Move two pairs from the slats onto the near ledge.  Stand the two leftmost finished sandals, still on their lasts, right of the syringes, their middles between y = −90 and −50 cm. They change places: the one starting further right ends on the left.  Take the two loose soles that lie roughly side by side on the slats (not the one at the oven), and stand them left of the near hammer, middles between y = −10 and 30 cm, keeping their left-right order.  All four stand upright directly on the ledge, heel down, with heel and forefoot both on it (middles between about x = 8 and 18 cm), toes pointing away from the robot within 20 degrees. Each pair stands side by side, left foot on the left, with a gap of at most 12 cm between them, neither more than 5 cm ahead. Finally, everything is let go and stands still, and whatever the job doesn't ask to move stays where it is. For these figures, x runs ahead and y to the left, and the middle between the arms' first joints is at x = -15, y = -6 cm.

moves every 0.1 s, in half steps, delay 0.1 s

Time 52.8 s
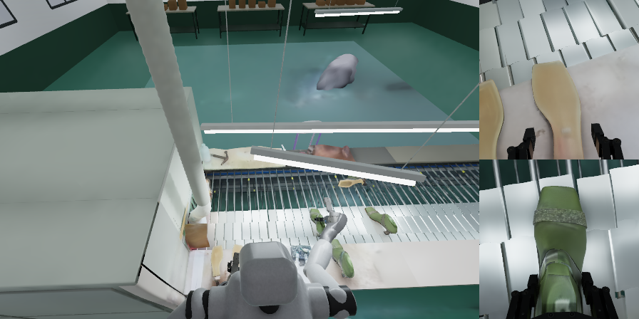C547 R632826406503590543600500493050e583762314 L490817336512570570598504479065e416754249

hold
hold
hold
hold
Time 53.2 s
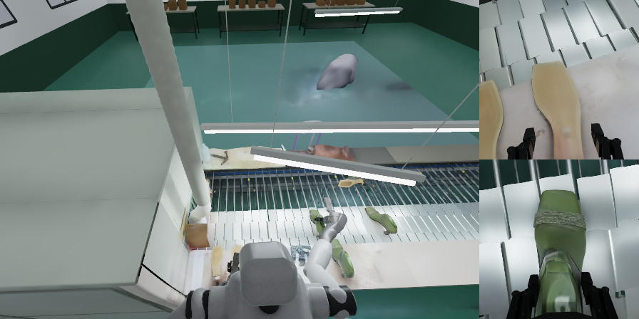C547 R632826406503590543600500493049e583762314 L490817336512570570598504479065e416754249

hold
R504500499
R506498500
R513498500
R517496501
R524496502
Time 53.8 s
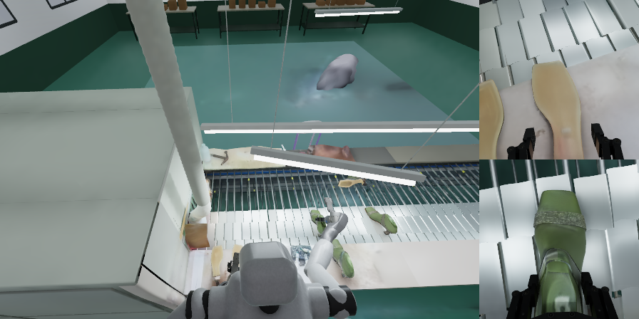C547 R633826405503591542600500493049e584762314 L490817336512570570598504479065e416754249

R528494503500502500490
R537494502
R541494503501502502490
R549492500
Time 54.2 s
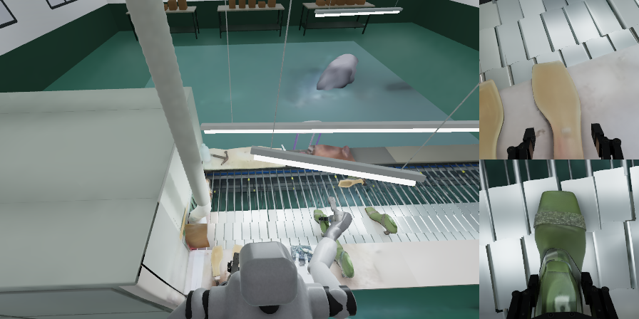C547 R640825406503591542600500492049e589760316 L490817336512570570598504479065e416754249

R550492498500504500490
R553492495
R551494495
R553494495503504501490
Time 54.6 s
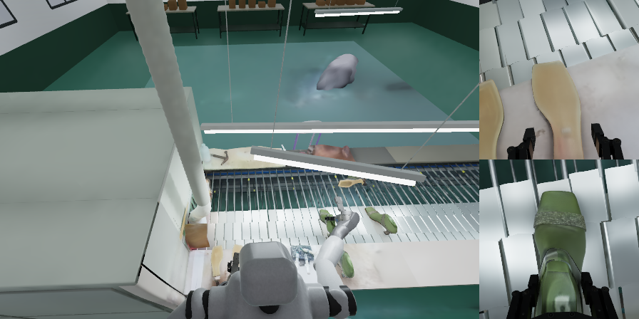C547 R650824405504591542600500491049e596756318 L490817336512570570598504479065e416754249

R552494493
R551496489
R552496486500504500490
R531498492
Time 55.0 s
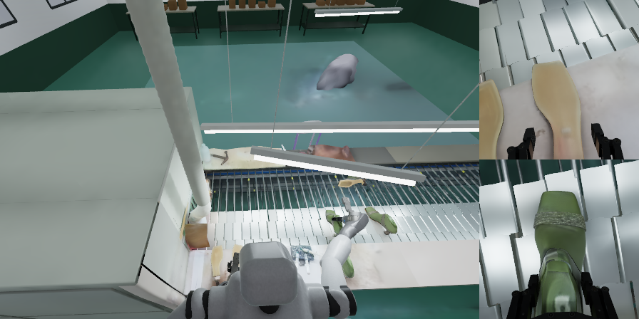C547 R661823403505591542599500489049e602752319 L490817336512570570598504479065e416754249

R525498494
R523500494
R527498491
R523496494
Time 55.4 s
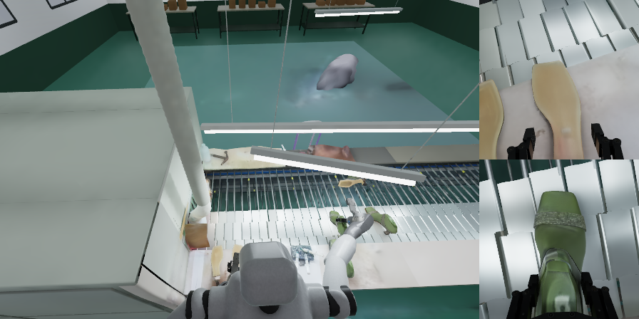C547 R667823402505591542599500488049e607749319 L490817336512570570598504479065e416754249

R518500496
R517498494501502502490
R511498496
R510498499
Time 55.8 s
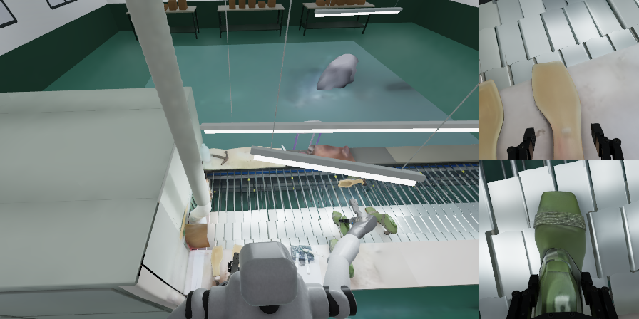C547 R670822400505591542599500488049e610747319 L490817336512570570598504479065e416754249

R512500498
R514498497
R511498496
R508498497
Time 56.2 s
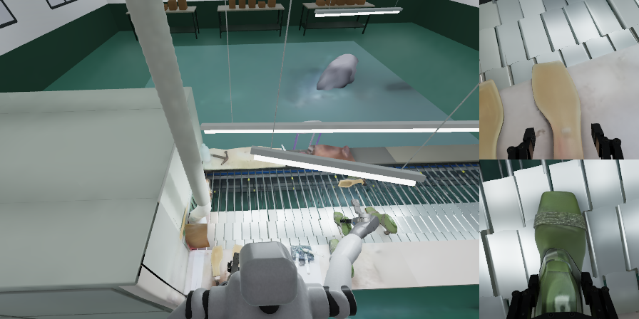C547 R672822400505591542599500488049e612745320 L490817336512570570598504479065e416754249

R504498499
R503498501
hold
hold
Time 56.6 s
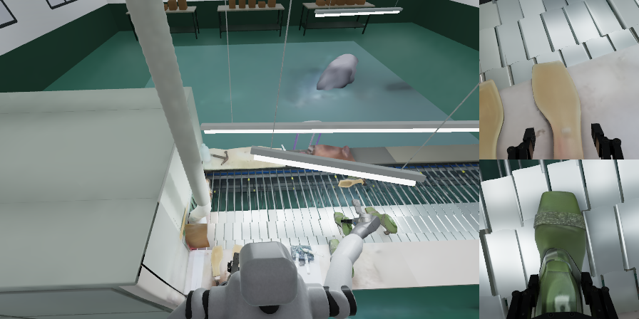C547 R673822399505591542599500488049e612745320 L490817336512570570598504479065e416754249

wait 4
R500498500
R499494498
R501486497
R499484496
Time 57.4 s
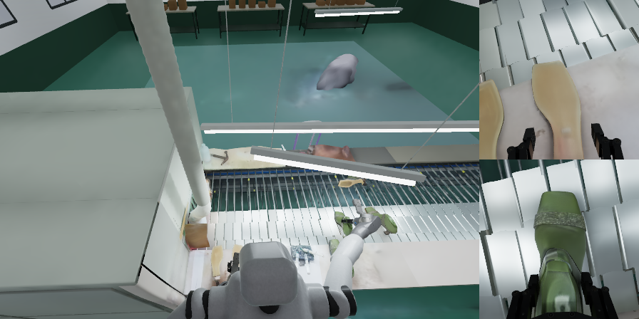C547 R674821399505590542599501487049e612745319 L490817336512570570598504479065e416754249

R497482492
R498482488
R501484483
R501488478
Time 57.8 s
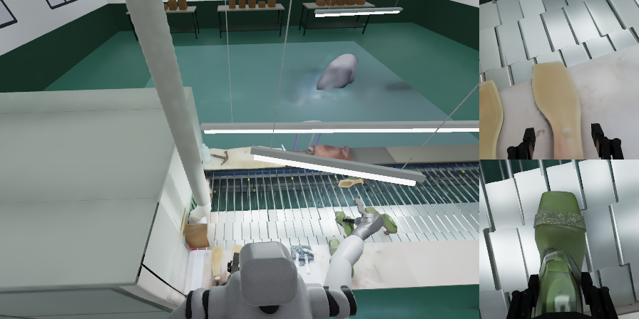C547 R674817398504590543599501487049e611747317 L490817336512570570598504479065e416754249

R501494472
R501496466
R501498460
R502498457
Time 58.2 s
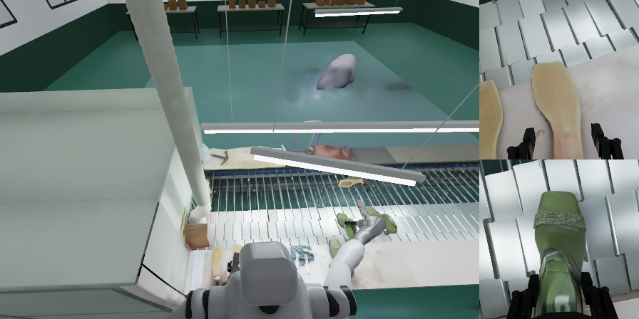C547 R674815392504590543599501487049e611752312 L490817336512570570598504479065e416754249

R502498455499498498490e509524451
R502498455e513522445
R507498451
R509496451
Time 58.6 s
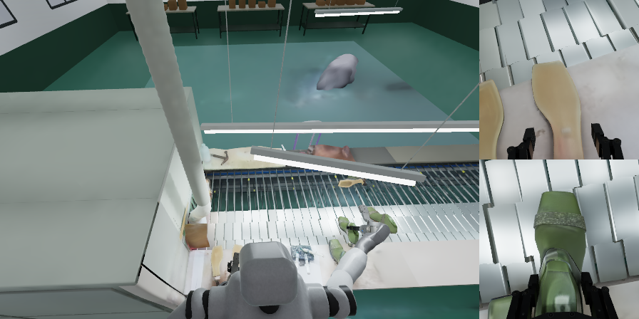C547 R674814384504590543599501488049e611757303 L490817336512570570598504479065e416754249

R504496454
R504498454e516510448
R500500456498498501490e519506443
R508500449
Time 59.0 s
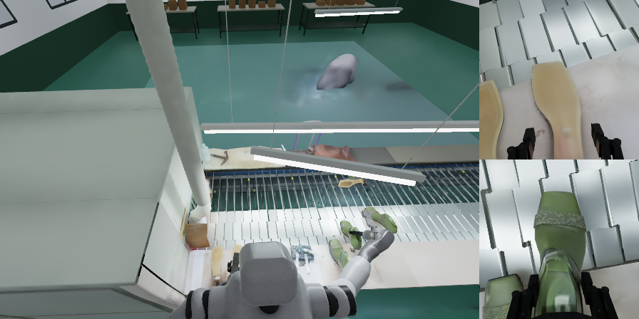C547 R674813375504590543599502489049e613760294 L490817336512570570598504479065e416754249

R507500451
R504498454
R502502455e514500442
R500502456e519496437
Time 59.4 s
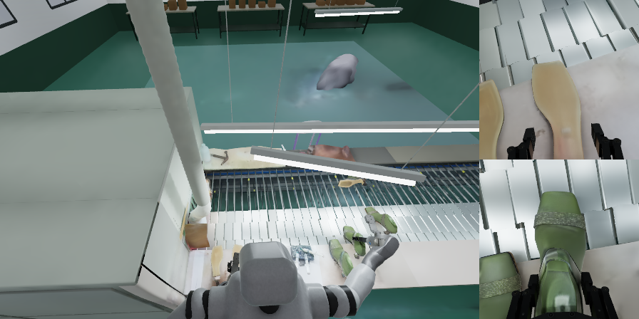C547 R675812367504590543599501489049e614761286 L490817336512570570598504479065e416754249

R505504447
R506504449
R501502453
R499504454e510490444
